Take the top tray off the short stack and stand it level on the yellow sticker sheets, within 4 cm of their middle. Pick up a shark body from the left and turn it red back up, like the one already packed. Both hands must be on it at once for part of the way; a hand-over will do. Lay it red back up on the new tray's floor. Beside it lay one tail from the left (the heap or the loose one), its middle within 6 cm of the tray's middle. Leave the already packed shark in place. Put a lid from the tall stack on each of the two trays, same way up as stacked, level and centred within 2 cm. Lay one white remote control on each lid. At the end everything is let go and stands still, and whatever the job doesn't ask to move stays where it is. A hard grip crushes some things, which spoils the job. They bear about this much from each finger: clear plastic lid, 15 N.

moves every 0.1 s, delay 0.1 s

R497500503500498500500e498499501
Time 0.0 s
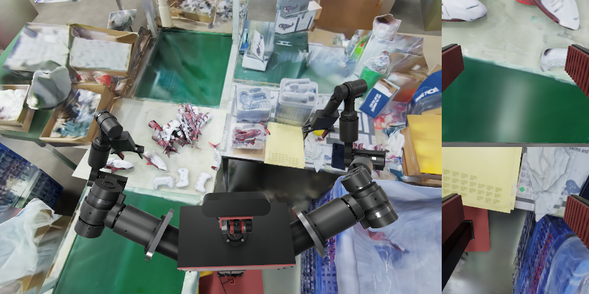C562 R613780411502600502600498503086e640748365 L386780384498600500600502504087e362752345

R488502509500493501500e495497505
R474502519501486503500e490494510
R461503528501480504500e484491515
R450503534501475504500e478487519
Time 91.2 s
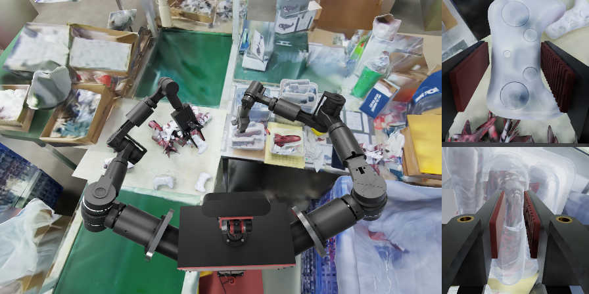C562 R521804439495597522483478596017e598706388 L468786408534588468431500427048e389725377

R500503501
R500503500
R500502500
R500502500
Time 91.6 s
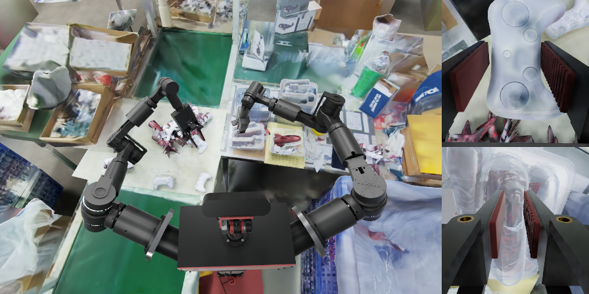C562 R521805439496597522483478596017e598706388 L468786408534588468431500427048e389725377

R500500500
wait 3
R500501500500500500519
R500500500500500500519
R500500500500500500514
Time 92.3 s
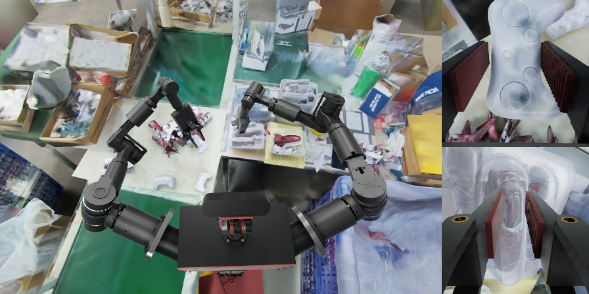C562 R521805440496597522483478596032e598706388 L468786408534588468431500427048e389725377

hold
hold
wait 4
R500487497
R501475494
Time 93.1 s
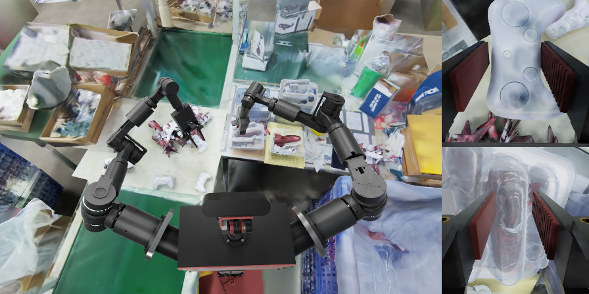C562 R522805439497598522483478596034e598705388 L468786408534588468431500427048e389725377

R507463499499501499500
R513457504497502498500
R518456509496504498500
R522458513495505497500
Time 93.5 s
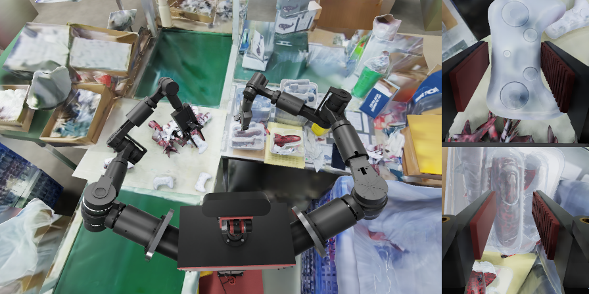C562 R527788440499598518485482597034e599697389 L468786408534588468431500427048e389725377

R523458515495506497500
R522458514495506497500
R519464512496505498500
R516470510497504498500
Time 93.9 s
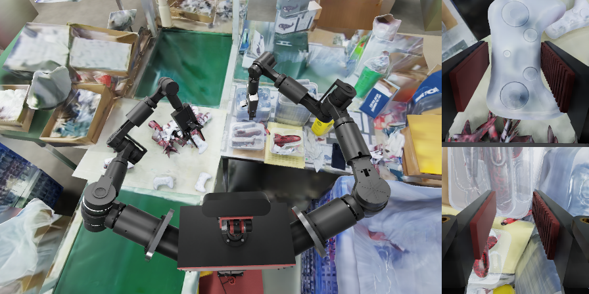C562 R537772446505599511491489599034e596689389 L468786408534588468431500427048e389725377

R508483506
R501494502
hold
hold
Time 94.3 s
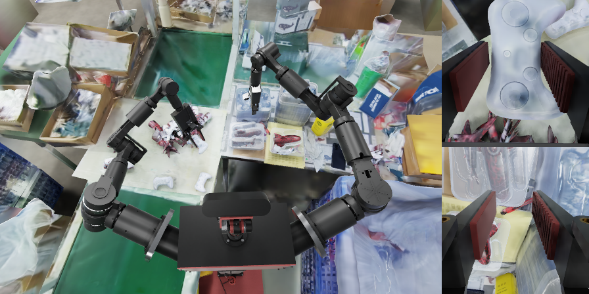C562 R538767447506599510493491599034e595685388 L468786408534588468431500427048e389725377

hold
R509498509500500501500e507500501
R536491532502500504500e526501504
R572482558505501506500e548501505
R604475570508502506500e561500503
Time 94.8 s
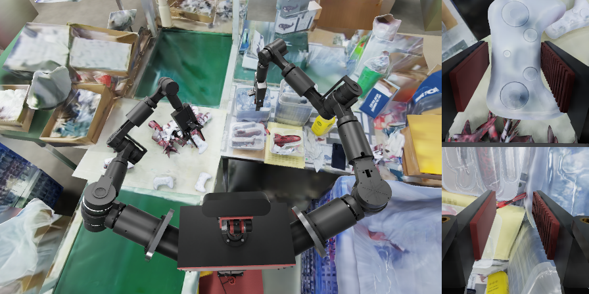C562 R552764460502599513490488599034e604685389 L468786408534588468431500427048e389725377

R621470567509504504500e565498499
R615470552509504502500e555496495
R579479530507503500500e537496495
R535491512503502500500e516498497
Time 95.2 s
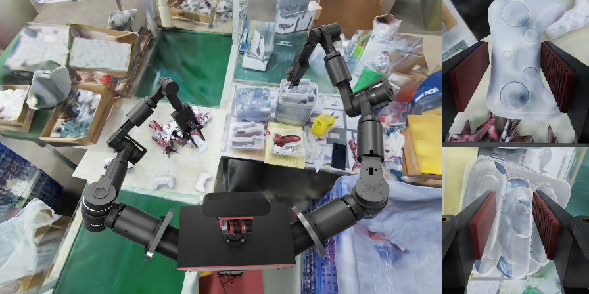C562 R594753482499597524494476597034e623684389 L468786408534588468431500427048e389725377

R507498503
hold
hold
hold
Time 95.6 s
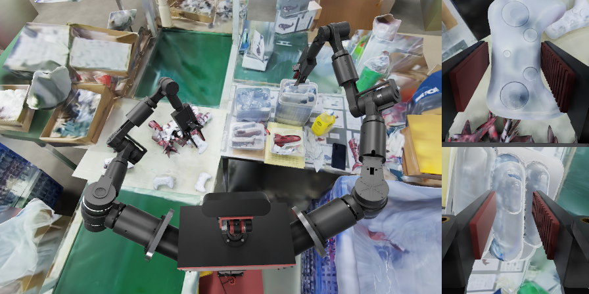C562 R595753483498597525494475597034e626684389 L468786408534588468431500427048e389725377

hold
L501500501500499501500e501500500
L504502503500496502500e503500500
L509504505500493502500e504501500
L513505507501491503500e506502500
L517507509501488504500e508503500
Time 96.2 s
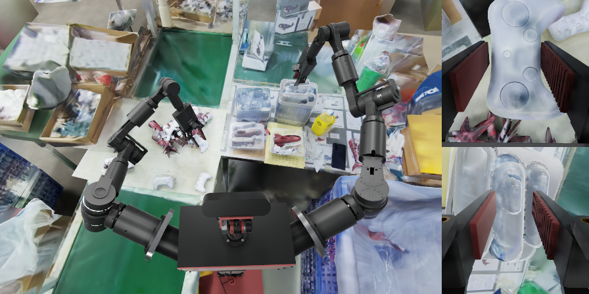C562 R595753483498597525494475597034e626684389 L471787410535589471439498421048e391725377

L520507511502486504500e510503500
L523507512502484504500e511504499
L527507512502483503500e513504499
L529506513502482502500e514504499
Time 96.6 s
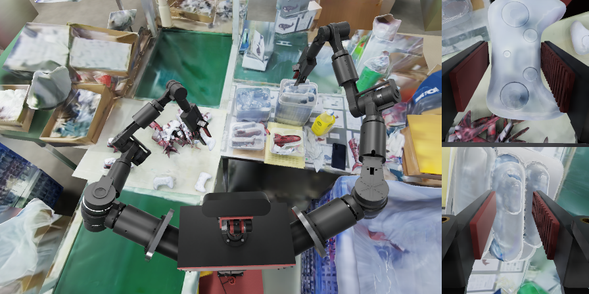C562 R595753483498597525494475597034e626684389 L480790415535592481461496408048e395726376

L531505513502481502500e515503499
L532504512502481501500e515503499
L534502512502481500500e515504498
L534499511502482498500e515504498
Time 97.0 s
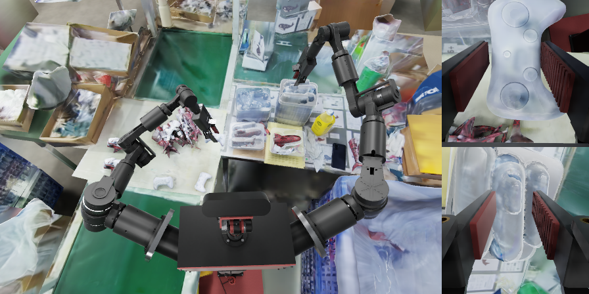C562 R595753483498597525494475597034e626684389 L493792422537593494490498400048e401728376

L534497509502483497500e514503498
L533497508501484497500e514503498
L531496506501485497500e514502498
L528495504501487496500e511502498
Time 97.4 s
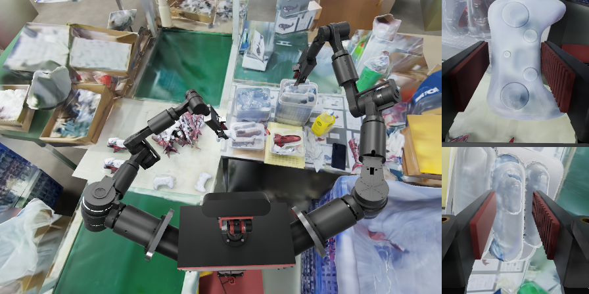C562 R595753483498597525494475597034e626684389 L506790426541591506516499401048e406729375

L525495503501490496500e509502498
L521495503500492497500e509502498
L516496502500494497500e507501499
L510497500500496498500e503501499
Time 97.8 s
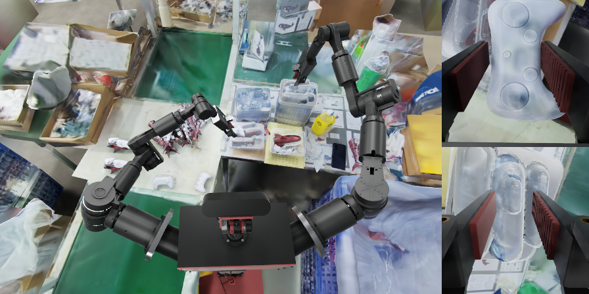C562 R595753483498597525494475597034e626684389 L515788427545589511528498404048e409730375

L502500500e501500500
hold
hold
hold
